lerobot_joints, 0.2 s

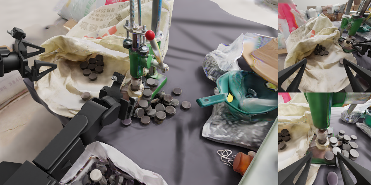R joints -27 -4 21 -66 -7 0 29, 599 -6 81, 83 33 -45, 36 -93 -1, 65. L joints -1 -6 1 113 6 0 -43, 446 227 170, 94 -2 -35, -3 -100 -1, 99. Camera 321 -427 665, 41 52 -75, 79 -61 0
{"right_j1.pos": -26.6, "right_j2.pos": -3.5, "right_j3.pos": 21.3, "right_j4.pos": -66.0, "right_j5.pos": -6.9, "right_j6.pos": 0.0, "right_j7.pos": 28.8, "right_grip.pos": 65, "left_j1.pos": -0.8, "left_j2.pos": -6.2, "left_j3.pos": 1.1, "left_j4.pos": 113.2, "left_j5.pos": 6.4, "left_j6.pos": -0.4, "left_j7.pos": -43.0, "left_grip.pos": 99}

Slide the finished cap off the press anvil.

{"right_j1.pos": -28.6, "right_j2.pos": -3.4, "right_j3.pos": 23.3, "right_j4.pos": -63.3, "right_j5.pos": -7.7, "right_j6.pos": 0.1, "right_j7.pos": 27.2, "right_grip.pos": 66, "left_j1.pos": -0.8, "left_j2.pos": -6.2, "left_j3.pos": 1.1, "left_j4.pos": 113.2, "left_j5.pos": 6.4, "left_j6.pos": -0.4, "left_j7.pos": -43.0, "left_grip.pos": 99}
